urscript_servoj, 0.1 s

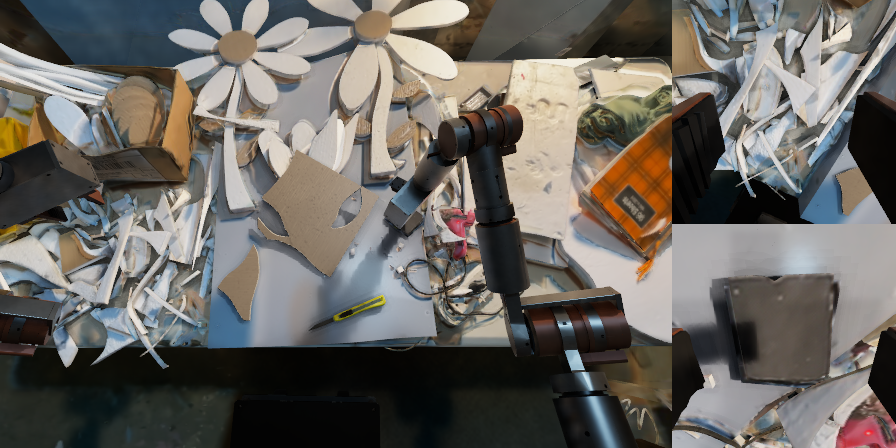R joints -13 81 73 -39 22 113 -32, 751 -234 101, 0 0 -100, 75 -66 0, 72. L joints -166 -78 118 -80 -43 138 -77, 683 357 263, 12 7 -99, 50 -87 0, 54. Torso joints 371. Base. Camera 500 -73 783, 29 -1 -96, 2 -100 1
servoj([-0.2323, 1.4138, 1.2729, -0.6853, 0.3924, 1.9749, -0.5522]) # right
rq_move(0) # right
servoj([-2.8903, -1.3646, 2.0617, -1.4030, -0.7437, 2.4168, -1.3355]) # left
rq_move(63) # left
set_torso([0.371])
set_base([0.000, 0.000, 0.0000])

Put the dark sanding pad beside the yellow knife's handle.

servoj([-0.2252, 1.4197, 1.2698, -0.6553, 0.3844, 1.9649, -0.5851]) # right
rq_move(67) # left
set_base([0.000, 0.000, 0.0001])
